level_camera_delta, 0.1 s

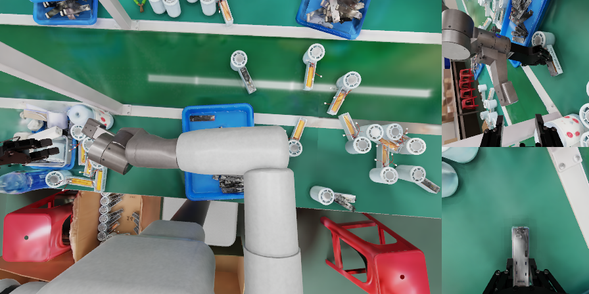R -277 674 25, -14 99 9, 50 0 86, 22. L -449 481 15, 83 50 26, -39 84 -37, 45. Camera 726, -2 100 3, 100 2 0

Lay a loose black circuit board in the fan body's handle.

R500500500500500500478 L500500500500500500501
